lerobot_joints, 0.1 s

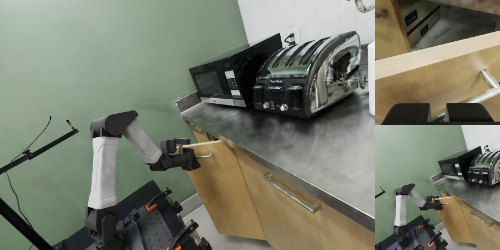R joints 29 127 47 47 13 7, 415 196 -136, 82 21 -54, 26 -97 2, 0. Camera 168 -488 353, 36 87 -34, 79 -48 -38
{"j1.pos": 29.3, "j2.pos": 127.5, "j3.pos": 47.0, "j4.pos": 47.2, "j5.pos": 12.5, "j6.pos": 6.9, "grip.pos": 0}

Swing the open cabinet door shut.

{"j1.pos": 31.2, "j2.pos": 134.5, "j3.pos": 60.3, "j4.pos": 46.9, "j5.pos": 21.2, "j6.pos": 10.6, "grip.pos": 0}
